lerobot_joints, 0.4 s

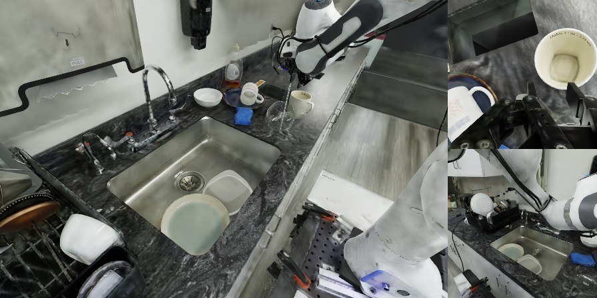R joints -7 7 -35 -126 -29 154 -90, 461 -446 177, 12 -48 -87, -93 24 -26, 39. Camera 214 455 542, 41 -64 -66, -81 -59 7
{"j1.pos": -6.8, "j2.pos": 7.3, "j3.pos": -35.1, "j4.pos": -126.0, "j5.pos": -29.3, "j6.pos": 154.1, "j7.pos": -90.0, "grip.pos": 44}

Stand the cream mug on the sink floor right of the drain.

{"j1.pos": -17.1, "j2.pos": 18.6, "j3.pos": -27.9, "j4.pos": -106.6, "j5.pos": 2.0, "j6.pos": 132.8, "j7.pos": -107.3, "grip.pos": 43}
